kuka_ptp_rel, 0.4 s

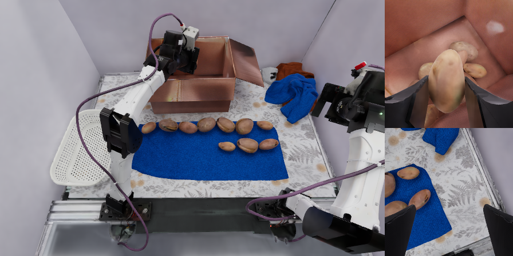R joints -23 64 83 -62 -1 0, 246 -410 308, 69 -28 -67, -39 -92 -1, 84. L joints -25 124 127 -32 4 3, 544 42 263, 76 -43 -49, -50 -87 -2, 42. Camera -126 23 852, 51 2 -86, 0 -100 -2

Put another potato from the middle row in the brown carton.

R: GRIP(84.2)
L: PTP_REL {A1 0.09, A2 0.12, A3 -0.08, A4 0.22, A5 0.15, A6 0.16}
L: GRIP(62.5)
